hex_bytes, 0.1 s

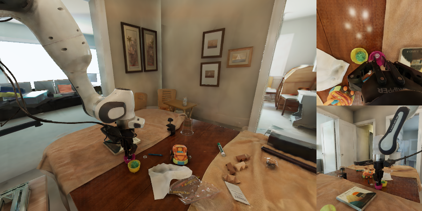R -160 433 545, -2 100 0, -70 -2 72, 25. Camera 476, 0 29 96, 100 1 0

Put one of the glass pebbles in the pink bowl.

8008008007FC807800A1B
